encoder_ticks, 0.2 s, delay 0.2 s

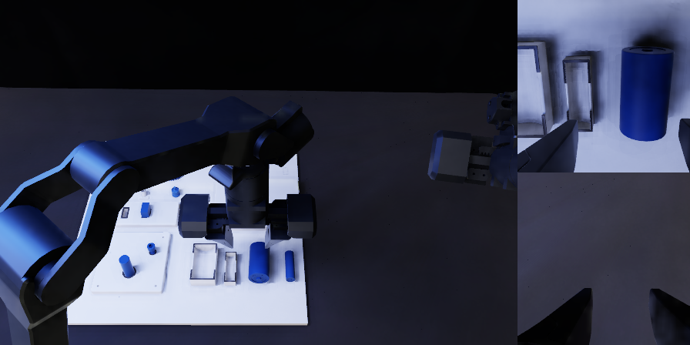R joints -8 67 57 -36 1 1, 332 -301 212, 69 -11 -71, -16 -99 0, 27. L joints -39 108 83 -64 -2 -40, 279 29 85, 4 0 -100, 2 -100 0, 48. Camera -117 2 705, 65 2 -76, 2 -100 0
1952,2806,2699,1639,2056,2054,27,1603,3275,2996,1325,2029,1592,48

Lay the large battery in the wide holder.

1952,2806,2699,1639,2056,2054,28,1590,3305,3027,1320,2032,1580,48
